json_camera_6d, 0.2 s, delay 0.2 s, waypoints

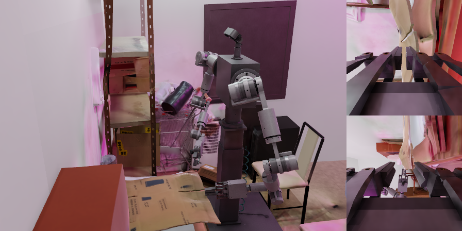R 137 288 1948, -23 37 -90, 5 93 37, 40. L 185 409 1635, -99 11 10, 14 93 33, 8. Camera 1060, 0 -94 -34
{"right": {"position": [0.137, 0.288, 1.948], "rotation": [-0.971, -0.037, 0.237, 0.055, 0.928, 0.369], "gripper": 0.040}, "left": {"position": [0.185, 0.409, 1.635], "rotation": [0.054, -0.338, 0.939, 0.140, 0.934, 0.328], "gripper": 0.008}}

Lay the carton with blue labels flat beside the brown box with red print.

{"right": {"position": [0.137, 0.288, 1.948], "rotation": [-0.970, -0.043, 0.238, 0.049, 0.929, 0.368], "gripper": 0.042}, "left": {"position": [0.185, 0.405, 1.634], "rotation": [0.054, -0.332, 0.942, 0.141, 0.936, 0.322], "gripper": 0.003}}
